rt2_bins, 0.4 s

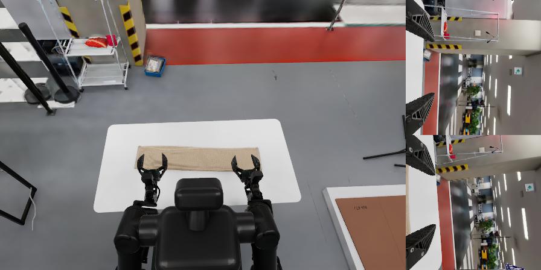R 464 -260 190, 99 10 -2, 10 -99 -11, 92. L 465 229 227, 100 3 7, 3 -100 4, 95. Camera -180 4 1374, 54 -3 -84, -3 -100 2

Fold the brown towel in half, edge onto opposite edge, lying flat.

0 147 75 87 119 171 121 134 128 128 128 128 128 128 0
